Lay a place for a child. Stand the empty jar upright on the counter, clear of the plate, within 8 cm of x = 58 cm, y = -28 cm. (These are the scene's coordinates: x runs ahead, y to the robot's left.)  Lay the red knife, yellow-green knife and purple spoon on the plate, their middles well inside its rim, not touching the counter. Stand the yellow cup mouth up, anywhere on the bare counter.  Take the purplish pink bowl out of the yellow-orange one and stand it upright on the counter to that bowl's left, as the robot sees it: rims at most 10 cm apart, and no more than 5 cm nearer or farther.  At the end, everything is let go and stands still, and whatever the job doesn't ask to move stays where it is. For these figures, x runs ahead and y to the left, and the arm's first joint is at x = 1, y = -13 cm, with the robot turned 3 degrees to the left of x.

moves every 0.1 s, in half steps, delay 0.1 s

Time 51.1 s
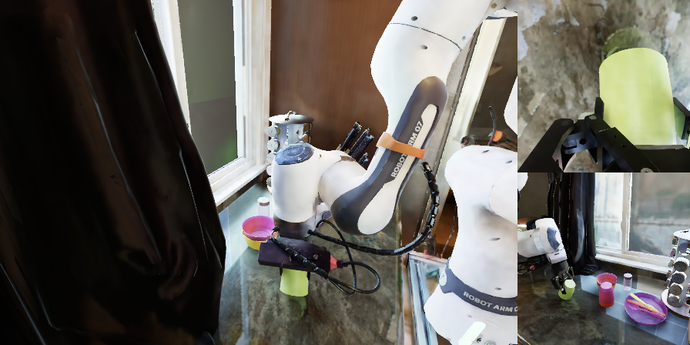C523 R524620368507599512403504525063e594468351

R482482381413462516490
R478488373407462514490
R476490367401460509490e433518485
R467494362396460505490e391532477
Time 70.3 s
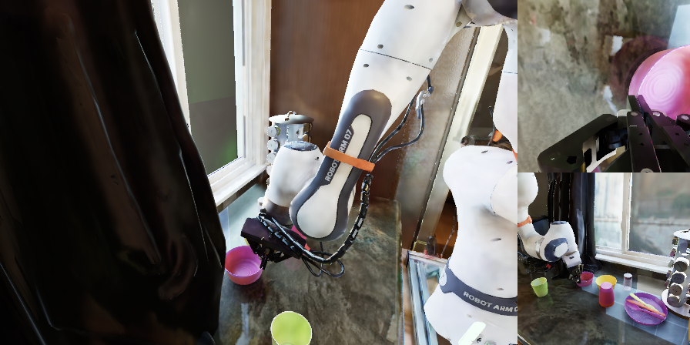C523 R504622379479598507407478531003e582472350

hold
hold
hold
hold
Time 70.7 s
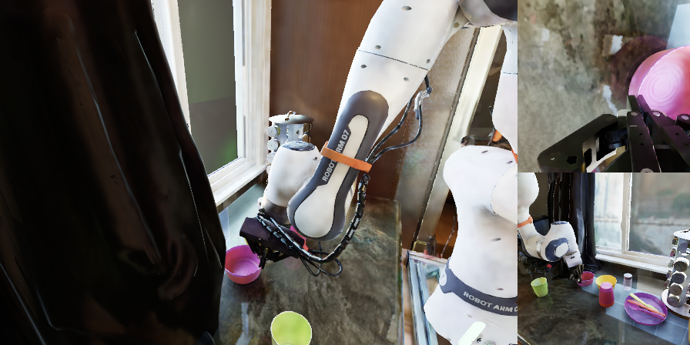C523 R503622380479598507407478531003e581472350

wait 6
R502498498500500498527
R502498498500500498527
R502498498500500498525
R498496500500500500516
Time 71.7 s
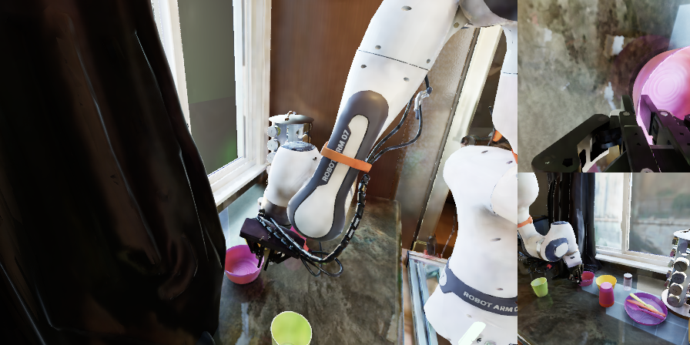C523 R504622379480598507407479531019e581472350

R498494502500500502507
R498494502
R498494502
R498494502
R498494502
R498496502
R498496502
R498496500
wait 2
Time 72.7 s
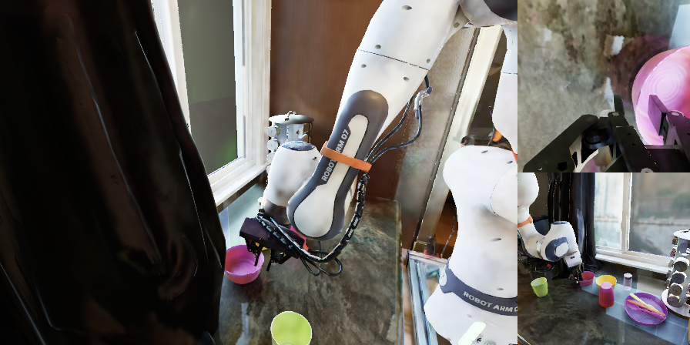C523 R503622380480598507407479531031e581472350

R508466496
R518434497
R542400498500502500540
R568376493496504500540
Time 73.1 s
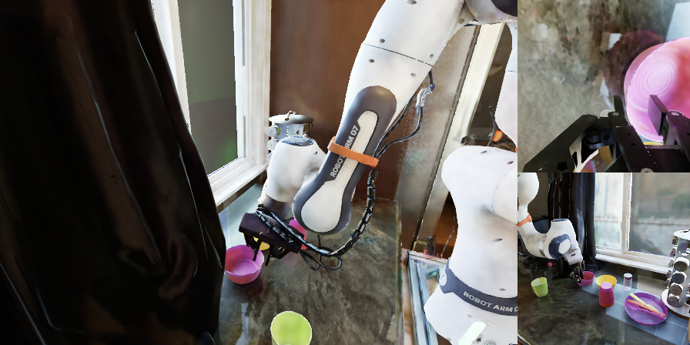C523 R503618382479597509407478529032e587470351

R582374492494506500540e731476567
R586378494492506502540
R564414491492504502537
R543452486494504502527
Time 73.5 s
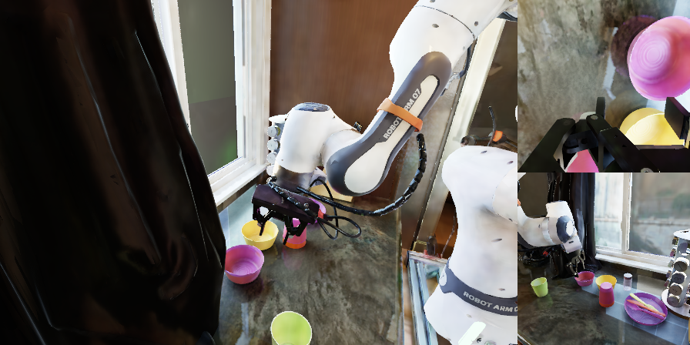C523 R511601384480598509407478530065e611466358

R525482481496502500518
R515502485498502498509
R511510488
R508510492
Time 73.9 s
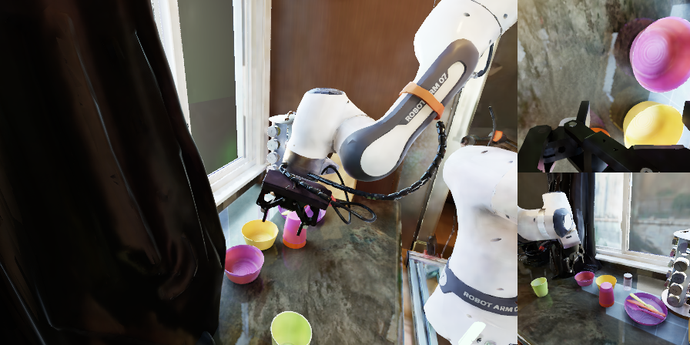C523 R515596383478597507407477530088e623467360

R504506494
R502504496
R498502496
hold
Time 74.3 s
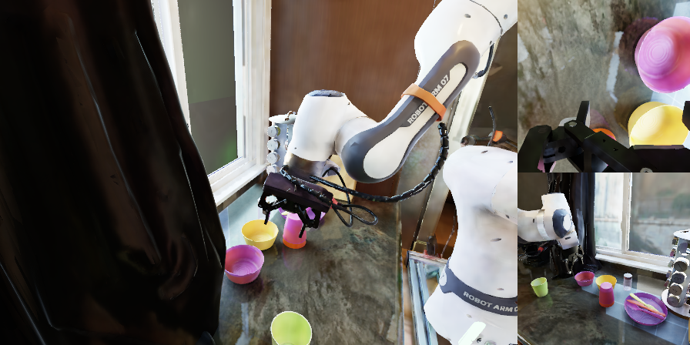C523 R516597382480598507407479531088e623467361

hold
hold
hold
hold
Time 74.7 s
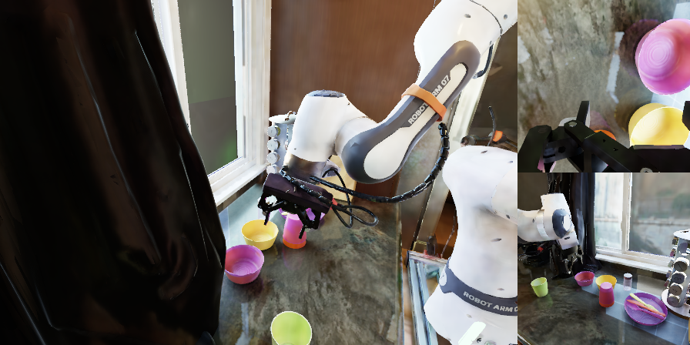C523 R516597381480598507408479532088e623467361

hold
hold
hold
hold
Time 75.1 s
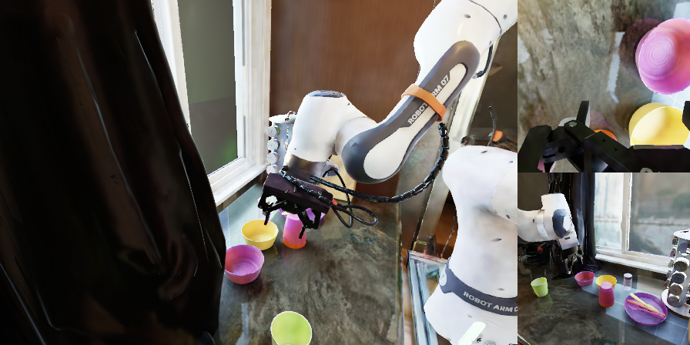C523 R516597381480598507408479532088e623467361

hold
hold
hold
hold
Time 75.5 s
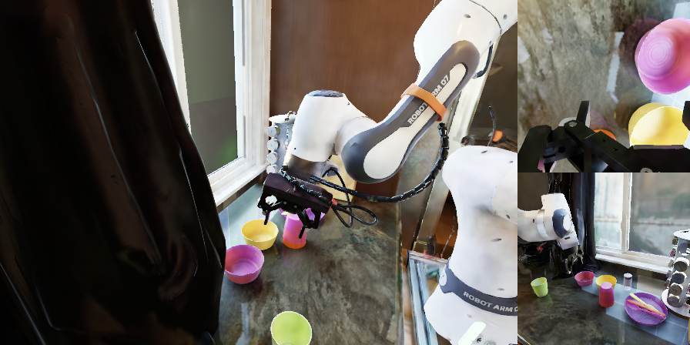C523 R516597381480598507408479532088e623467361

hold
hold
hold
hold
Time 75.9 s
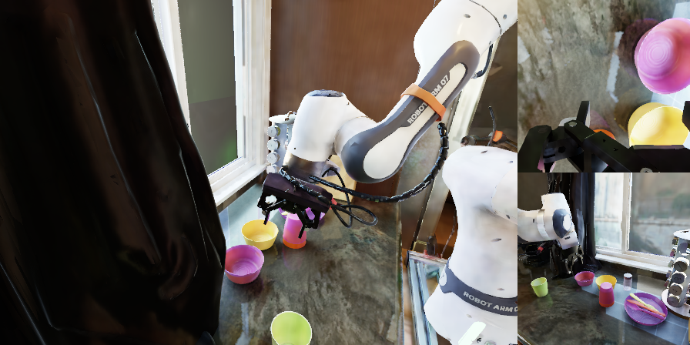C523 R515597382480598507408479532088e623467361

done
